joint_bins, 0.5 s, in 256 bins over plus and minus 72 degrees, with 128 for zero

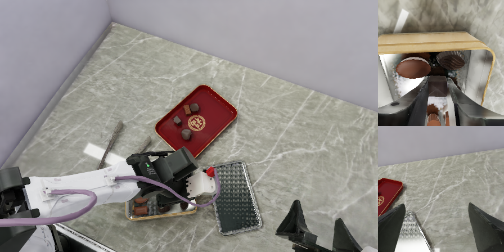R joints 25 48 21 26 23 11, 308 -219 232, 100 5 0, 5 -98 -18, 89. L joints -37 101 57 -29 15 18, 245 81 21, 7 -37 -93, -85 -51 14, 26. Camera 167 -7 773, 36 17 -92, 41 -91 -1

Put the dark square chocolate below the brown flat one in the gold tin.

128 128 128 128 128 128 253 130 107 132 123 124 115 118
